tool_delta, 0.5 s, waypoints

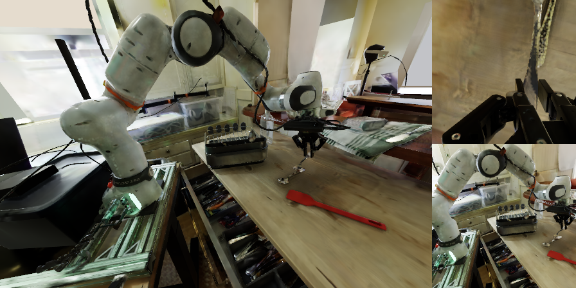R 390 364 556, 11 99 -10, -64 15 76, 19. Camera 451, -5 43 90, 99 11 0

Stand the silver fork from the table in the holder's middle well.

R498481419527484541481
